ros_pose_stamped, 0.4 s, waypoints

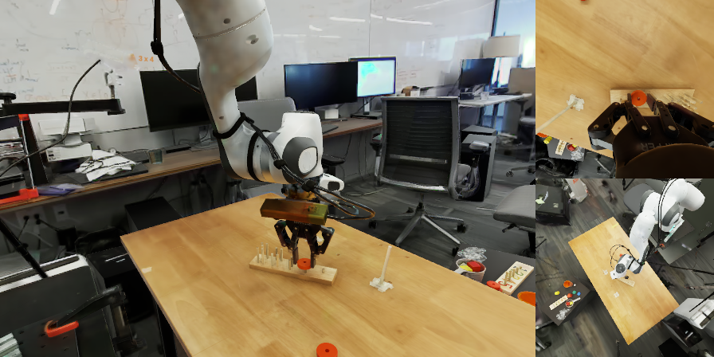R 621 183 48, 0 0 -100, -53 85 0, 36. Camera 203 -350 467, 50 81 -30, 84 -54 -5
pose: {position: {x: 0.6210, y: 0.1827, z: 0.0482}, orientation: {x: 0.277, y: -0.961, z: 0.001, w: 0.002}}
gripper: {position: 0.0355}

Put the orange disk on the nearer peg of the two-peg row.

pose: {position: {x: 0.6231, y: 0.1835, z: 0.0441}, orientation: {x: 0.277, y: -0.961, z: 0.002, w: 0.000}}
gripper: {position: 0.0000}
